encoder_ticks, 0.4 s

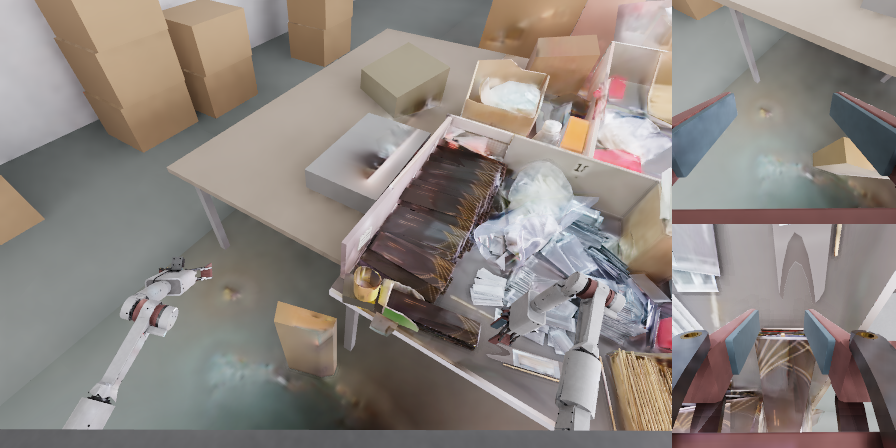R joints 112 -88 -55 -73 -2 93 80, 489 -462 60, 7 14 -99, -92 40 -1, 40. L joints -81 -88 101 -103 14 46 -19, 648 411 159, 75 3 -66, 3 -100 0, 78. Torso joints 644. Base. Camera 115 -2 955, 66 0 -75, 0 -100 0
3317,1045,1419,1217,2028,3107,2960,40,1131,1048,3199,876,2207,2573,1837,78,644,0,0,2048

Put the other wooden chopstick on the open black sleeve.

3316,1054,1424,1196,2034,3131,2954,42,1131,1048,3199,876,2207,2573,1837,78,644,0,0,2048
